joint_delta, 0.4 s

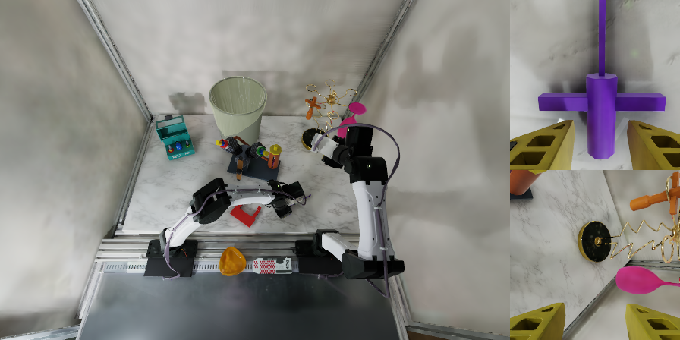R joints 1 61 82 -62 -3 -69, 287 -297 336, 74 4 -67, 64 -37 68, 39. L joints -69 131 100 -44 -2 -6, 176 -161 15, 12 -24 -96, -90 -44 0, 35. Camera -172 -11 952, 51 -2 -86, 0 -100 2

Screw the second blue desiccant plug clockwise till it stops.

R500500500500500500501 L502474521441502502501
